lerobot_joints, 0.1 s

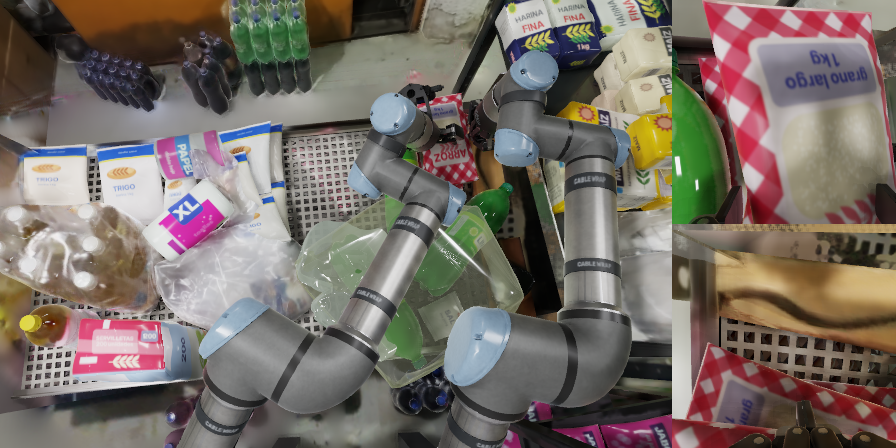R joints 76 -36 43 -102 -85 67, 871 -302 131, 12 6 -99, -98 -15 -12, 0. L joints 58 -29 38 -127 -107 -37, 849 -215 137, 22 -48 -85, -5 -87 48, 88. Camera 365 46 1082, 29 -1 -96, -3 -100 0
{"right_j1.pos": 76.0, "right_j2.pos": -36.4, "right_j3.pos": 42.7, "right_j4.pos": -101.8, "right_j5.pos": -84.8, "right_j6.pos": 67.5, "right_grip.pos": 0, "left_j1.pos": 57.9, "left_j2.pos": -28.9, "left_j3.pos": 38.0, "left_j4.pos": -126.6, "left_j5.pos": -106.9, "left_j6.pos": -36.9, "left_grip.pos": 100}

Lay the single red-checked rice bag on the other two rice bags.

{"right_j1.pos": 75.5, "right_j2.pos": -36.1, "right_j3.pos": 44.8, "right_j4.pos": -104.2, "right_j5.pos": -84.3, "right_j6.pos": 67.8, "right_grip.pos": 0, "left_j1.pos": 57.3, "left_j2.pos": -26.9, "left_j3.pos": 36.1, "left_j4.pos": -126.9, "left_j5.pos": -107.8, "left_j6.pos": -35.7, "left_grip.pos": 100}
